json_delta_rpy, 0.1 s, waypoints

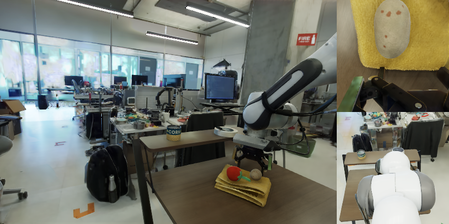R 710 -53 9, -2 1 -100, 88 48 -1, 87. Camera 277 547 371, 89 -42 -17, -42 -91 5

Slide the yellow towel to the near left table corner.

{"arm": {"position": {"x": -24.3, "y": 40.6, "z": 0.7}, "rotation": {"roll": -0.4, "pitch": -0.6, "yaw": -1.0}}}
